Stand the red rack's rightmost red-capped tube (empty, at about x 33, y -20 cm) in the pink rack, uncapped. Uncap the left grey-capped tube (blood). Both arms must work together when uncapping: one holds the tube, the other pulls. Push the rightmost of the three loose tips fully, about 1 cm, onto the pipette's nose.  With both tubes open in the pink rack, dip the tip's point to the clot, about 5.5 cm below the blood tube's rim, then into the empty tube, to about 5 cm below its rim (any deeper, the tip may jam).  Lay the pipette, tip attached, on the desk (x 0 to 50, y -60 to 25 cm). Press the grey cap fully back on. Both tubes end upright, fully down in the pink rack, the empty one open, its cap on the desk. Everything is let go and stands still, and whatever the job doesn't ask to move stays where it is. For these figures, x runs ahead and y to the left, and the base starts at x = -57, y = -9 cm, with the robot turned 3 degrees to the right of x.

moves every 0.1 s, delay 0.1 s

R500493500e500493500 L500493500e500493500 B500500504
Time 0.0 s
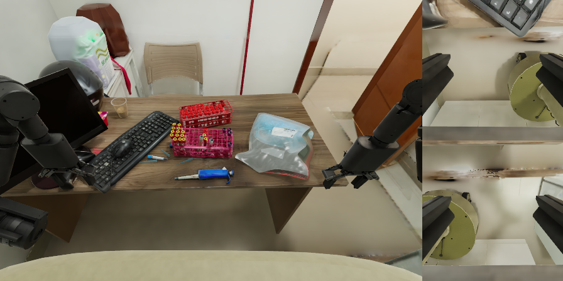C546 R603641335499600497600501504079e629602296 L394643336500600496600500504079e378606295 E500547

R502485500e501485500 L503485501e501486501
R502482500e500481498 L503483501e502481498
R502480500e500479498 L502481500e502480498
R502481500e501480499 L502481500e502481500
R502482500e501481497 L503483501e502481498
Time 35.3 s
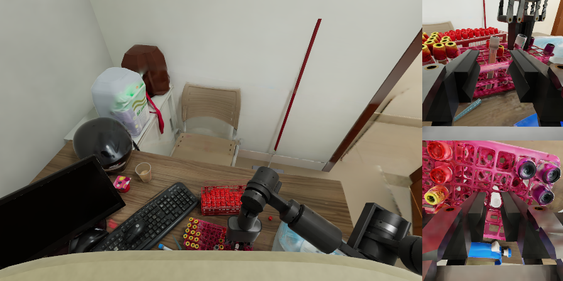C547 R523696304499600500600501491016e587623277 L495690287556513582582500443031e403627192 E500547

R500483500
R500470500
R492460499500500502500
R485455498499500504500
R468470495499500508508
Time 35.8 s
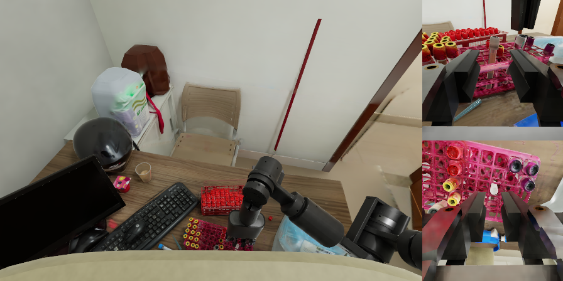C547 R522683303499600499600501492016e585621280 L495690287556513582582500443031e403627192 E500547

R455488492499500511508
R465504493499500508507
R479514496499501504500
R490515498
R496512499
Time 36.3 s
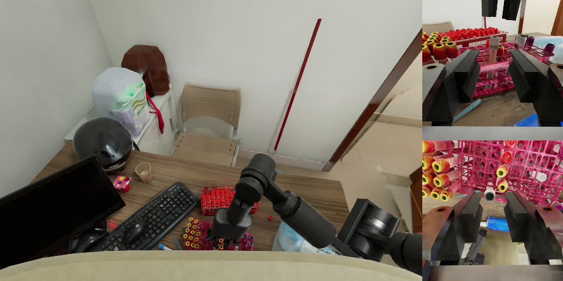C547 R506682301486599498598514490024e579620278 L495690287556513582582500443031e403627192 E500547

R499506499
hold
hold
hold
R498505500
R497511500
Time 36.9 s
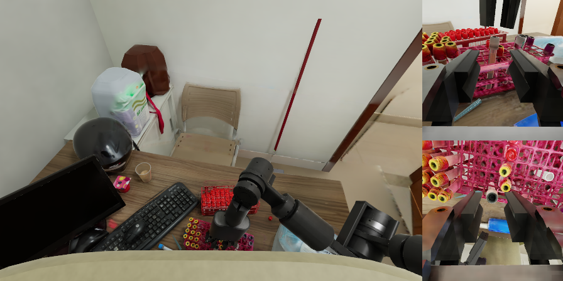C547 R506684301486599498598514490024e579621277 L495690287556513582582500443031e403627192 E500547

R497512499
R498511500
R499509500
R499507499
R499503500
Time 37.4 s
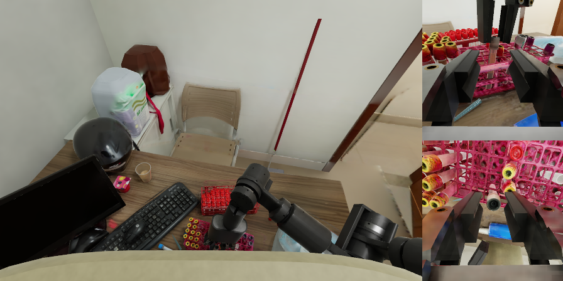C547 R504689301486599498598514490024e579622276 L495690287556513582582500443031e403627192 E500547

hold
R500500500500499500476
R500500500500499500476
R500499500500500500486
R500500500500500500493
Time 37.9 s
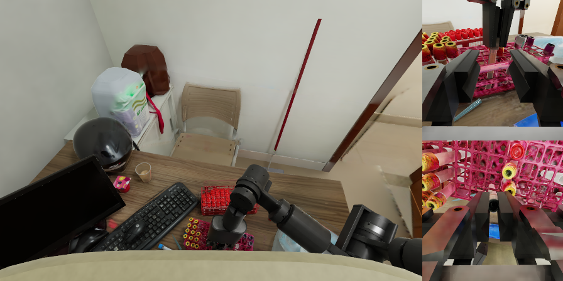C547 R504690301486599497599514490008e578622276 L495690287556513582582500443031e403627192 E500547

R500500500500500500493
R500499500500500500493
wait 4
R499498499500500498493
R498496499500500495493
R496493499501500493493
R495491499502500492493
R496493500501499493493
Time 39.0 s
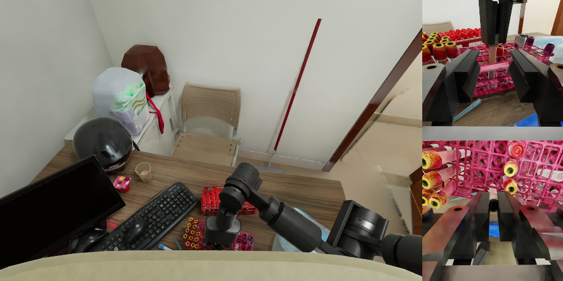C547 R503688300494600498599506490008e573619277 L495690287556513582582500443031e403627192 E500547

R497495500500499496493
R498496500
Re500497504
hold
hold
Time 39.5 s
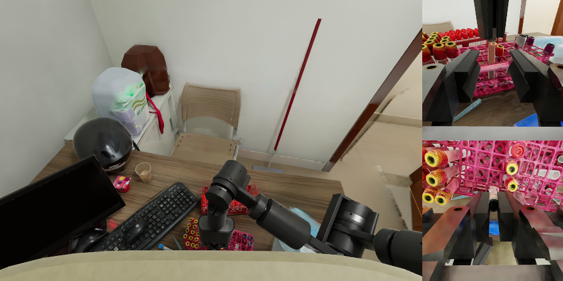C547 R502686300499600499600501491008e567616279 L495690287556513582582500443031e403627192 E500547

hold
hold
L501503505500500500495
L502505510500500500495
L505505514500500500494
L509504518
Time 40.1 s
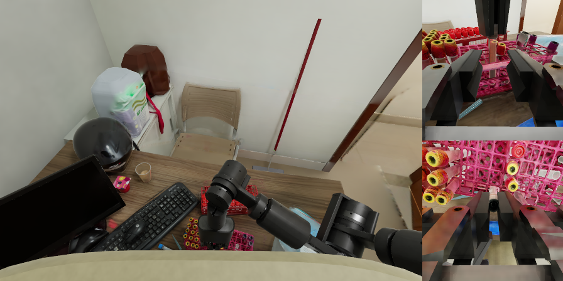C547 R502686300499600499600501492008e567616279 L496691290556513582582501443026e405628195 E500547

L512503519
L512502519
L511502517
L510502515
L507501510e500505513
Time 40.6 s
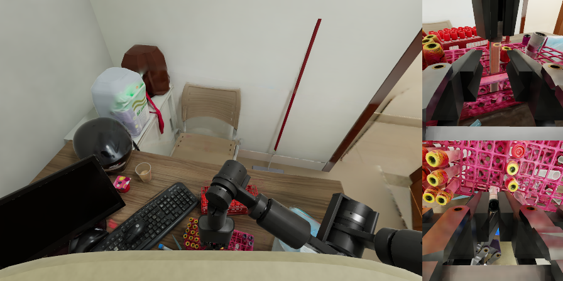C547 R502686300499600499600501491008e567616279 L501693298556513582583500443025e409631201 E500547

L504500507e497505511
L503499504
hold
L500500500500500500475
L500500500500500500475
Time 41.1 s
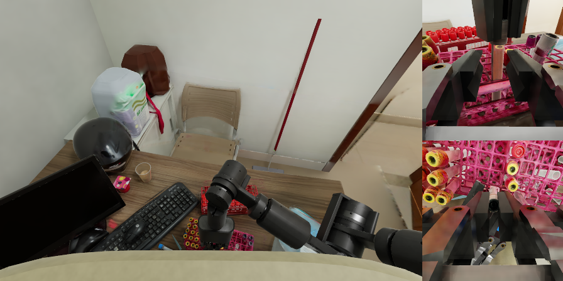C547 R502686300499600499600501491008e567616279 L502694301556514582583500444014e410632204 E500547

L500500500500500500487
L500500500500500500490
L500500500500500500490
L500500500500500500490
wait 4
R500497500
R500493500
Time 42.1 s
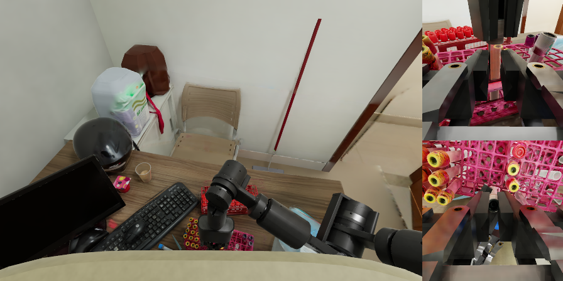C547 R502686300499600499600501491008e567616279 L503694301556514582583500444011e410632204 E500547

R500491500
R500490500
R501486500
R500483500
R500485500e500491510
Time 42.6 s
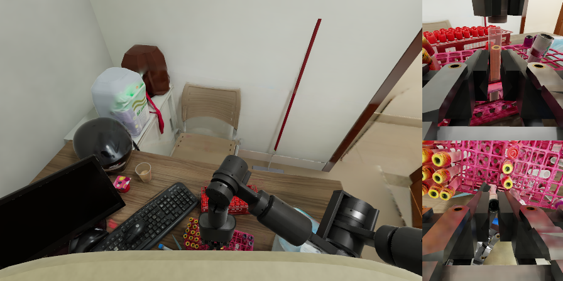C547 R503680300500600499600500492008e567614281 L503693301556513582582500443011e410632204 E500547

R500488501e501491510
R500493501
hold
hold
hold
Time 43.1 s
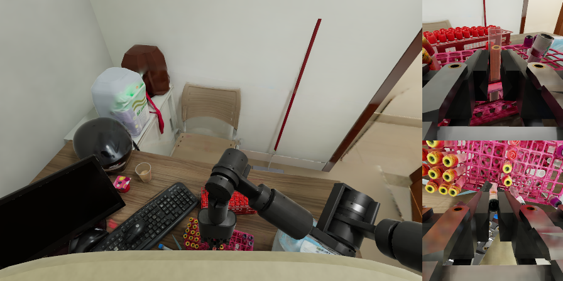C547 R503676300499600499600501491008e568612283 L503693301556513582582500443011e410632204 E500547

R506501503
R512501506
R527502514501501499493 L499501500
R539503521 L500502501
R551505527 L500502500500500500515
R557505529 L500502500500500500515
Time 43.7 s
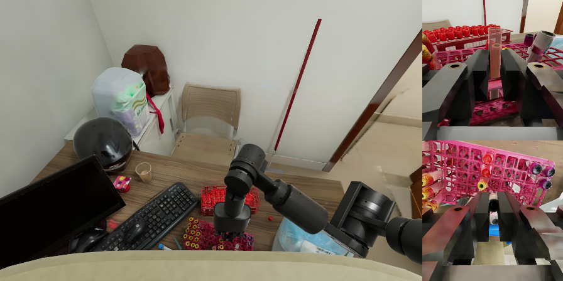C547 R519678308500600500600500491008e581614286 L503694301556513582582500443012e410633205 E500547

R557509530 L500501500500500500514e495503507
R554513528 Le494503506
R547526525 L495499495
R542537521 L492498489
R534542517 L485496477
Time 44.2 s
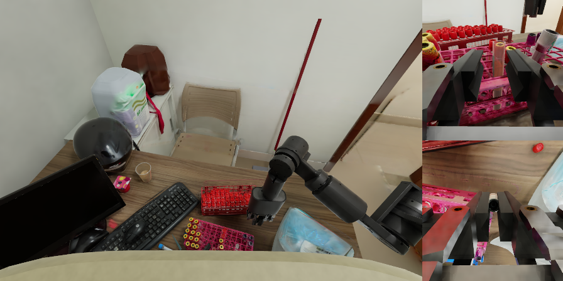C547 R546689323500600500600500491008e602616287 L501694299556514582583500444024e406633204 E500547

R527542513 L480493469
R517539508 L483495472
R508534504 L487496479
R503526501 L492497488
R500518500 L497499495
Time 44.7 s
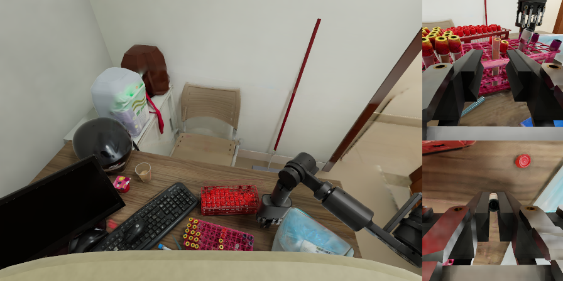C547 R554708326500600499600500490008e608619282 L493692288555514582583500444024e400629196 E500547

R499512500
R500508500
R500504500
hold
hold
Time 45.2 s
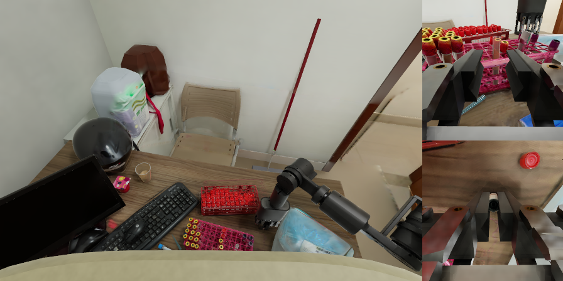C547 R554712327500600500600500490008e607620281 L493691287555514582583500444024e397628194 E500547

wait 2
R500500500500501500518 L494500497499501502500
R500500500500501500518 L488501494497502503500
R500496500500500500516 L474503487492505506500
R500493500500500500505 L462504481489507508500
R500480500 L453505476486508510506
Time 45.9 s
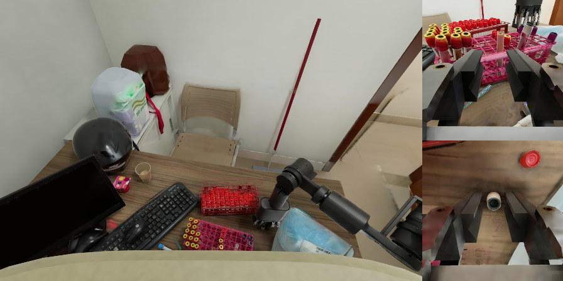C547 R554711326500600500600500490024e607619281 L485691284559523577579501439024e390624188 E500547

R500467500 L449506472485509512506
R500453500 L460507479488508510506
R500444499 L475507488491505507500
R492453492499508502500 L493510500495503504500
R485466484497515504500 L506511511498501501500
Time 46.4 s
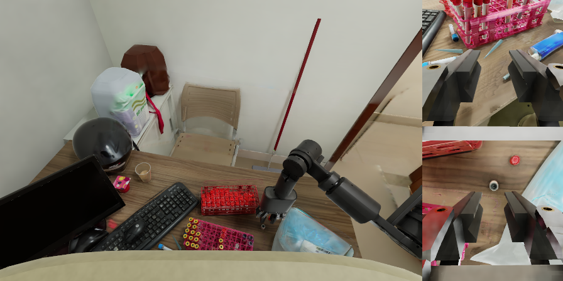C547 R553690326499600499599500487024e609616285 L466695275562548562571501429030e378610176 E500547

R478482474495522507508 L509509511
R471495466493528509508 L507506509
R469499462492529509510 L504503504
R469500461492529509506e486526464
R467500461493530509508e486526458
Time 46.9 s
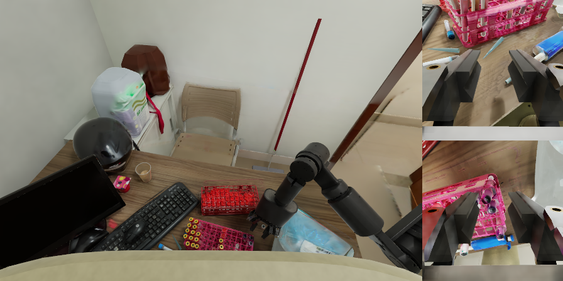C547 R537683308481598492578510438034e605624274 L469699278562549561570500429030e382614178 E500547

R468502460492531509506
R468501462492530510508
R469500462493530509506
R469501460492530509508
R467500461492530509506
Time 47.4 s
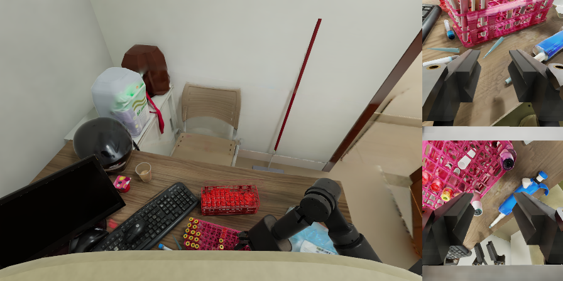C547 R522683289462593495534508406043e601633254 L469699278562549561570500429030e382614178 E500547

R470503464493529508508e569477541
R472506461493528509506e559472549
R482522472495520506505e531488510
R490537486498511504500e509504474
R497538493499504501500
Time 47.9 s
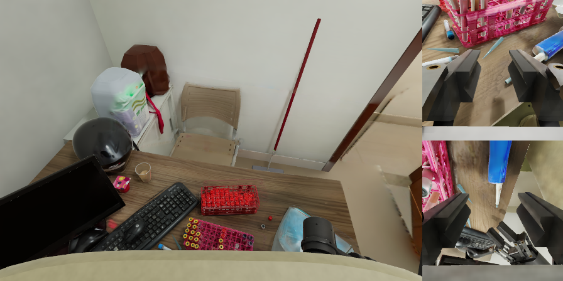C547 R508688275450587505489500401051e617630256 L469699278562549561570500429030e382614178 E500547

R500532498
R500522500e494507473
R500513500e492508470
R500506499
hold
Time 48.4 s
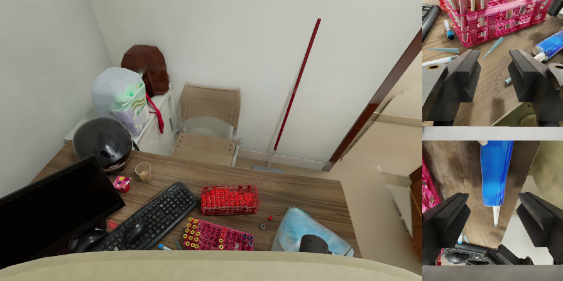C547 R508702273450587505487499401051e616633243 L469699278562549561570500429030e382614178 E500547

hold
hold
R497504500
R494508500
R495514500500500501500
R497519500e493503482
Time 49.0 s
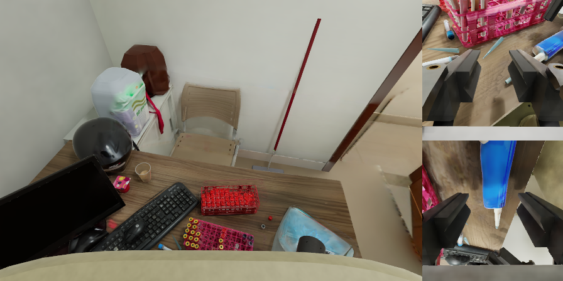C547 R506704274450586506487499401051e614633242 L469699278562549561570500429030e382614178 E500547

R498518500e491504481
R499515499
R500510500
R500508500
R500504500
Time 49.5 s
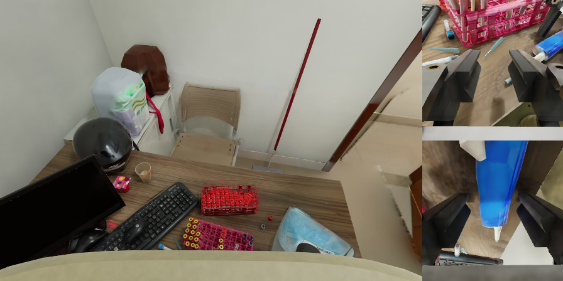C547 R506712273450586506487499401051e612634237 L469699278562549561570500429030e382614178 E500547

hold
hold
hold
R500500500501500500460
R500500500501500500460
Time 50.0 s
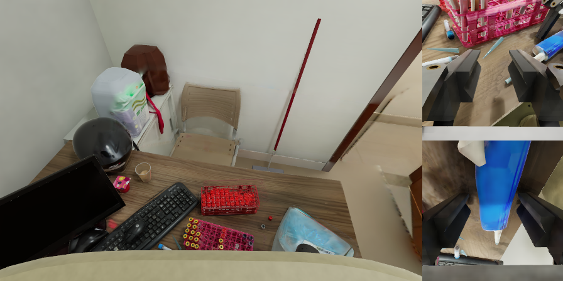C547 R506713273450586506487499401040e612634237 L469699278562549561570500429030e382614178 E500547

R500500500500500500460
R500500500500500500468
R500500500500500500468
R500500500500500500468
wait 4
R500493499
R500487499
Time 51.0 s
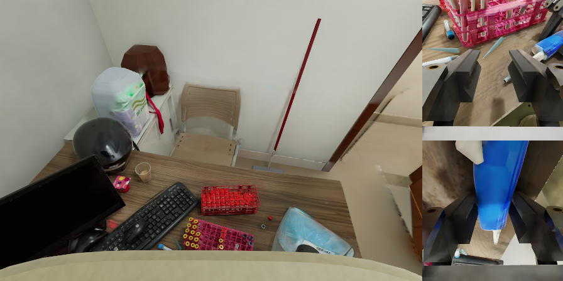C547 R506712273450586506487499401033e612634237 L469699278562549561570500429030e382614178 E500547

R500474499
R500461498
R507456504500498499490e496501503
R514456510500497498490e496500509
R526463521500496497490
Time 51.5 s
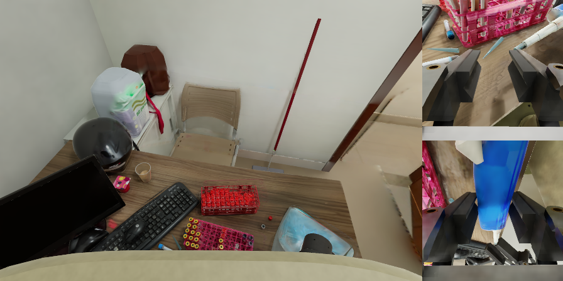C547 R508695274451587505489500401033e613633240 L469699278562549561570500429030e382614178 E500547

R536472528500494496490
R540478533500493495490
R542481536501493495490
R534485529500495496490
R528488523500496497490
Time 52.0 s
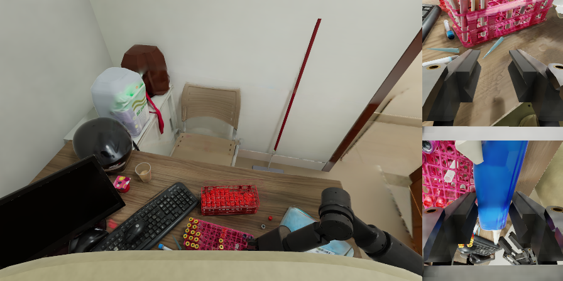C547 R526682289457590500500500400033e625624263 L469699278562549561570500429030e382614178 E500547

R519492516500498498490
R512495510500499498490
R506497505 L501501502
R502499502 L503502504
L510506510
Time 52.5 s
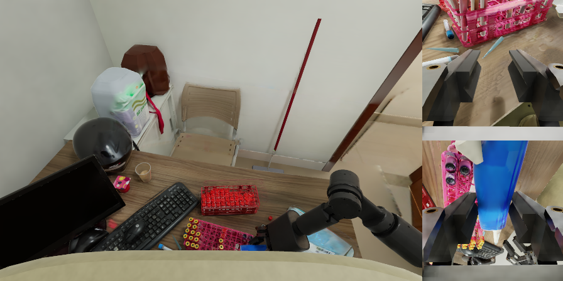C547 R534678295460591498503500400033e629620269 L469699279562549561570500429030e384614179 E500547

L516509517
Re504494505 L518509520
Re505494506 L518509520
L513507514500500501500
L508504509
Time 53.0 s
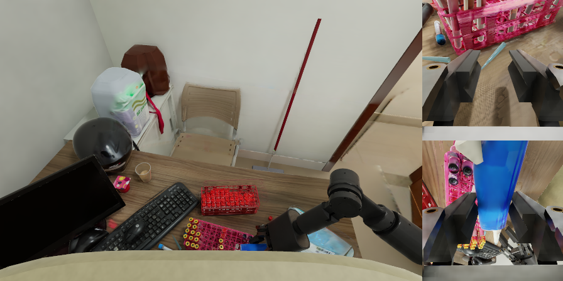C547 R534678296460591499503500400033e630619270 L478704288561550561570501429030e392621184 E500547

L504501505
Le497501502
Le495501502
hold
hold
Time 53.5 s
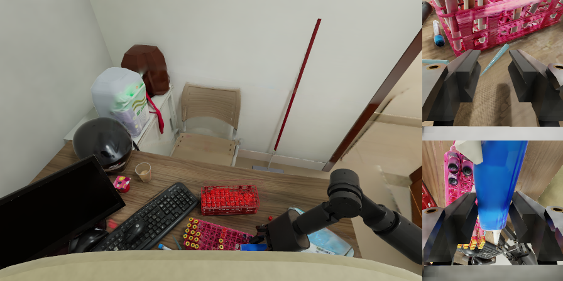C547 R534678296460591499503500400033e630618270 L478705289561550561571500429030e395622185 E500547

hold
hold
hold
L503503500500497500496
L506506501500493499500
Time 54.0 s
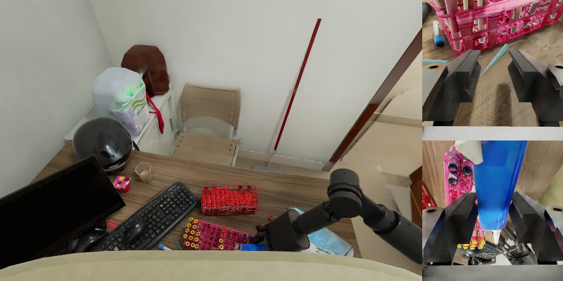C547 R534678296460591499503500400033e630618270 L478706289560550562572501430030e398622185 E500547

L511508506500492499493
L513511510500493500500
L512510513500497500500
L511508515
L508506511
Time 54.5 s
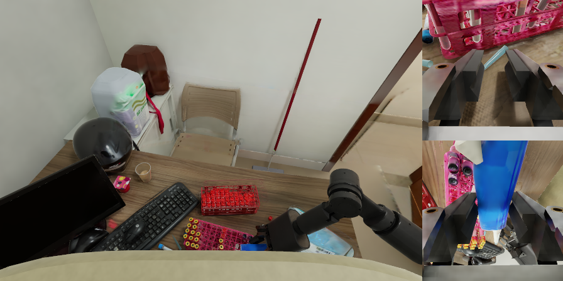C547 R534678296460591499503500400033e630618270 L485710293555550567577500437023e409622186 E500547

L506504507
L503503504
L502503503
L501503501
L500502500
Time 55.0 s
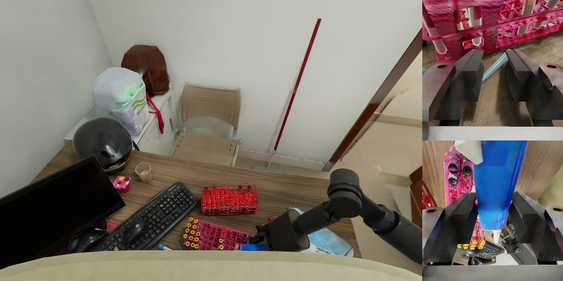C547 R534678296460591499503500400033e630618270 L487712296555549567578500437023e411625190 E500547

hold
hold
hold
hold
L500501500500500500478
L500501500500500500478
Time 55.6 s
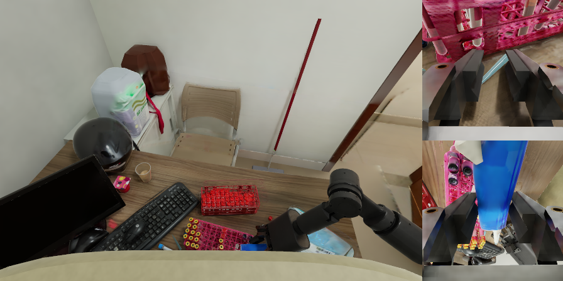C547 R534678296460591499503500400033e630618270 L487712296555549568578500437013e411625190 E500547

L500501499500500500488
L497502499499500501494
L499498498500500500494
L499500499500500500494
hold
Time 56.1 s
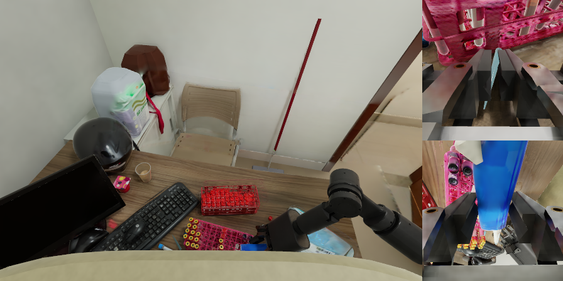C547 R534678296460591499503500400033e630618270 L487712296554549568578500437007e411624189 E500547

hold
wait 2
L499494498
L497489496
L492478492500502499494
L489469489501504499494
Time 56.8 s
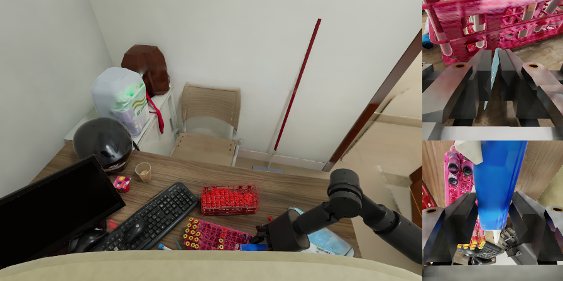C547 R534678296460591499503500400033e630618271 L484707295555549567577500436007e402624191 E500547

R499500500 L484468491502515497494
L480468496503524494494
R489499499e493499507 L476471498505529494494
R480500499e483503509 L476471501504530493494
R473499499 L474475504504528494494
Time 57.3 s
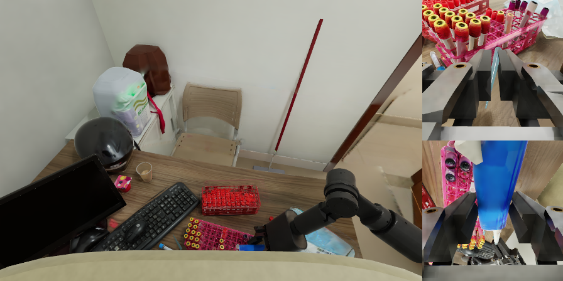C547 R530678295459591499503500400033e627619272 L476689291584537539544496410006e361622214 E500547

R470499499 L475478506505525495495
R475499499 L485485502504517497495e484476545
R482500500 L497486499505515498495e496490523
R491500500 L507491500504508499495
R497499500e495505495 L513494501502504500495
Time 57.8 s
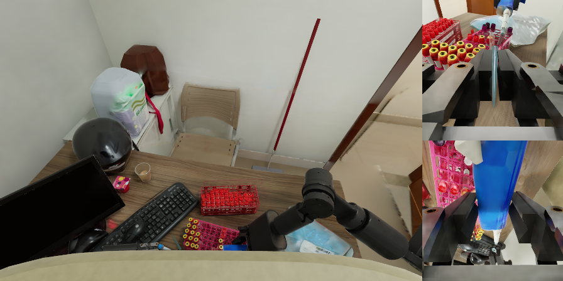C547 R519678295459591498503500400033e617622275 L470682293594531516518498402005e340611252 E500547

Re496505494 L512496501
L511498500
L506499500e504506493
Le502504493
hold
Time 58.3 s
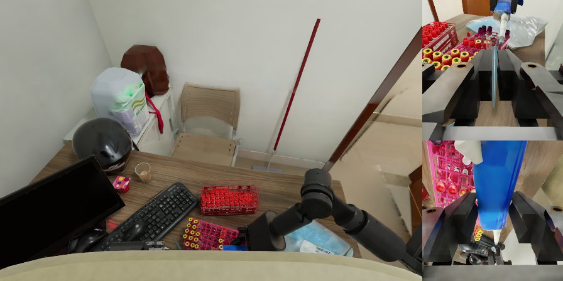C547 R519678295460592498503499400033e615622274 L475681293594531514516498401005e342613253 E500547

hold
hold
L502501497
L503502494
L505501496
L507500499e506508491
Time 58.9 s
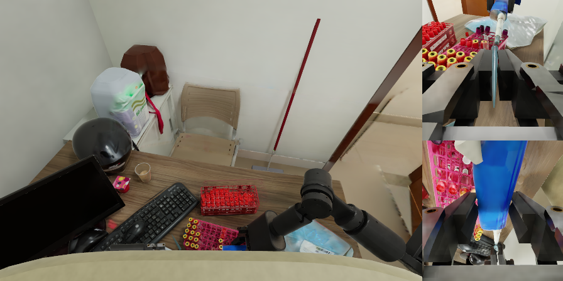C547 R519678295460592498503499400033e615623274 L476682291594531514516498401005e343614251 E500547

L505499500e505506491
L502500499
hold
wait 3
L503501500
L505502501
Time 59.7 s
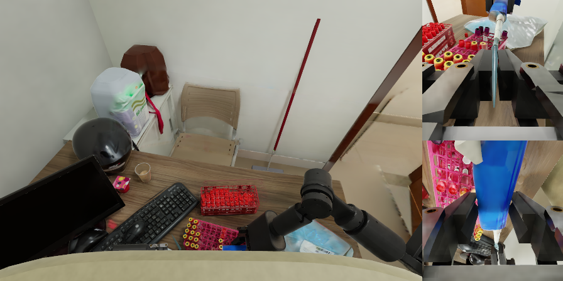C547 R519678295460592498503499400033e615623274 L478681291594531514516498401005e344616249 E500547

L503500501
Le502503495
Le502502495
hold
hold
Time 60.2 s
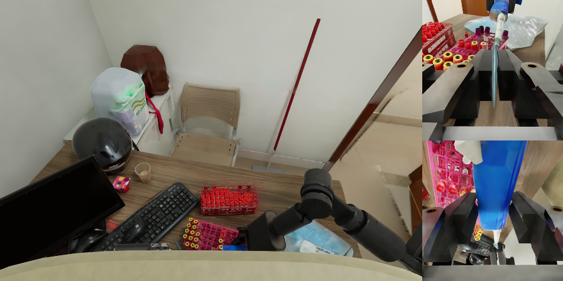C547 R519678295460592498503499400033e615623274 L479682291594531514516498401005e345617248 E500547

hold
hold
hold
L497501499
L493501498
L499500499
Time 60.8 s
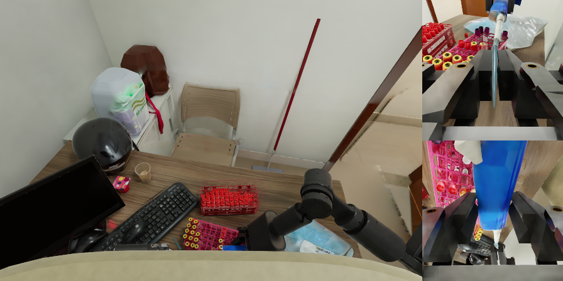C547 R519678295460592498503499400033e615623274 L478681291594531514516498401005e345617247 E500547

L506499500e506506493
L505499500e505506493
L502500499
hold
hold
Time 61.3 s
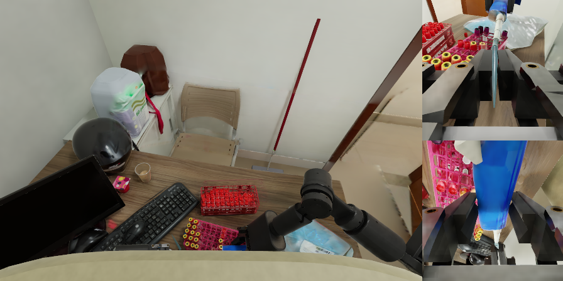C547 R519678295460592498503499400032e615623274 L479682291594531514516498401005e346618246 E500547

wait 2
L503499500
L505498501
L506498501
L507498500e506506495
L508498500e507506494
